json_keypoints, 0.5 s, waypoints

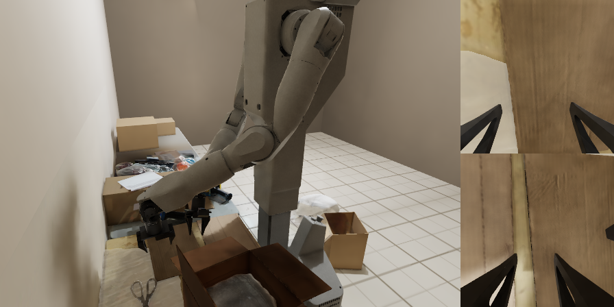R 415 73 43, 22 40 -89, 98 -8 20, 50. L 573 103 44, -11 -18 -98, -99 2 10, 89. Base. Camera 638 1027 745, -34 -87 -34, -93 37 0
{"right": {"points": [388.6, 25.2, 149.8, 380.9, 75.6, 35.8, 449.0, 69.7, 49.9]}, "left": {"points": [585.5, 124.5, 161.6, 518.7, 104.2, 49.8, 626.9, 102.1, 38.5]}, "base": [0.0, 0.0, 0.000]}

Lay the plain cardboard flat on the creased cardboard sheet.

{"right": {"points": [387.6, 25.3, 149.6, 380.5, 75.8, 35.4, 449.1, 68.7, 49.8]}, "left": {"points": [587.3, 117.6, 160.2, 519.0, 95.8, 49.5, 628.0, 92.8, 37.2]}, "base": [-0.3, -0.1, 0.000]}
